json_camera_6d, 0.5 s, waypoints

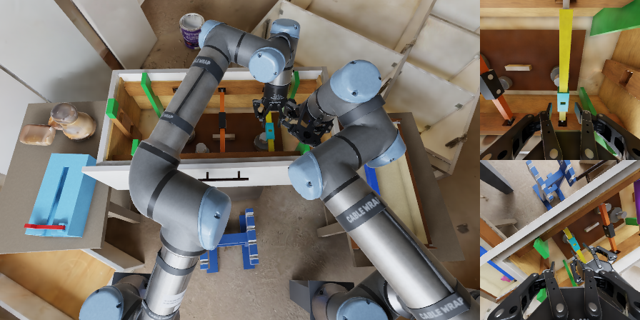R 173 -108 736, -11 10 99, -86 -50 -5, 52. L 108 -124 852, -3 69 73, 100 -1 5, 52. Camera 1476, 2 -37 -93
{"right": {"position": [0.173, -0.108, 0.736], "rotation": [-0.494, 0.858, -0.142, -0.862, -0.505, -0.047], "gripper": 0.052}, "left": {"position": [0.108, -0.124, 0.852], "rotation": [-0.043, -0.728, 0.684, 0.999, -0.012, 0.050], "gripper": 0.052}}

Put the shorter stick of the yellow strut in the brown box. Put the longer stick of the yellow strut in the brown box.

{"right": {"position": [0.110, -0.052, 0.826], "rotation": [0.030, 0.984, -0.173, -0.999, 0.021, -0.048], "gripper": 0.052}, "left": {"position": [0.108, -0.124, 0.852], "rotation": [-0.042, -0.728, 0.684, 0.999, -0.012, 0.049], "gripper": 0.053}}
